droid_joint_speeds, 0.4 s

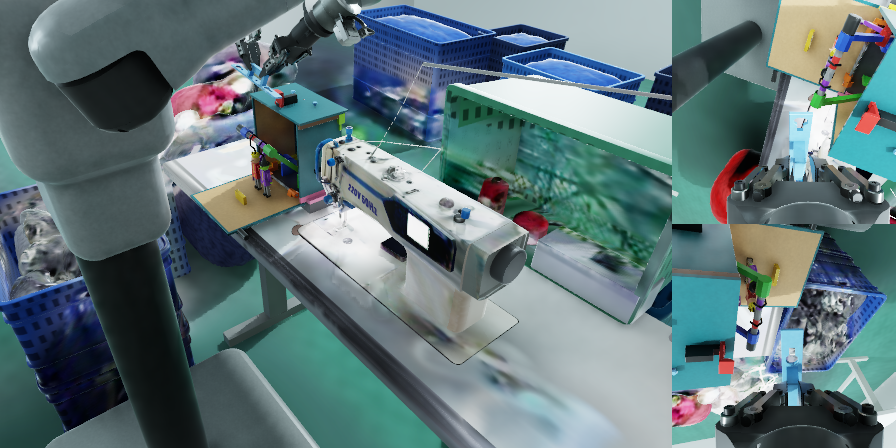R joints 54 75 -96 81 -87 17 54, 398 176 352, -34 65 -68, -94 -24 24, 13. L joints -78 -23 109 -104 120 -37 -68, 393 212 363, -7 -53 -85, 94 26 -24, 24. Camera -124 -763 711, 50 65 -58, 80 -61 0

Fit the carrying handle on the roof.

[0.00, 0.00, 0.00, 0.00, 0.00, 0.00, 0.00, 0.94, 0.00, 0.00, 0.00, 0.00, 0.00, 0.00, 0.00, 0.81]
